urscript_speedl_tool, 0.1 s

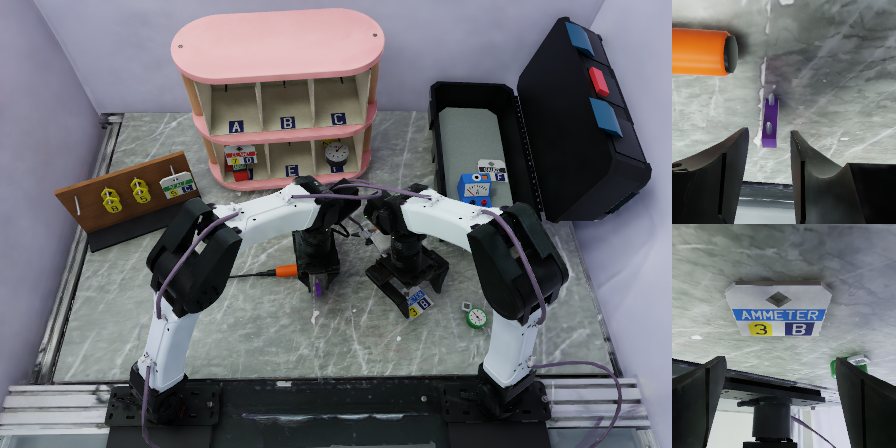R 186 925 387, 14 97 -18, 80 -1 60, 79. L -19 924 420, -1 100 -2, 99 2 13, 28. Camera 961, 2 85 52, 100 -2 0

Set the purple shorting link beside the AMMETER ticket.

speedl(in_tool([-0.088, 0.039, -0.043, 0.00, -0.04, 0.00]), a=5) # right
rq_move(22) # right
speedl(in_tool([0.000, 0.000, 0.000, 0.00, 0.00, 0.00]), a=5) # left
rq_move(255) # left
